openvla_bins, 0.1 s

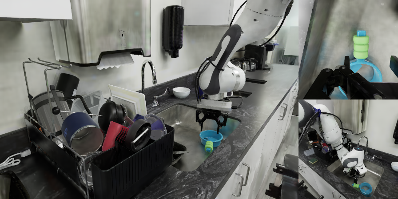R 289 148 935, 1 94 33, -93 -12 35, 70. Camera 435, -1 -94 -34

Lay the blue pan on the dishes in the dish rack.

129 138 131 128 128 128 204
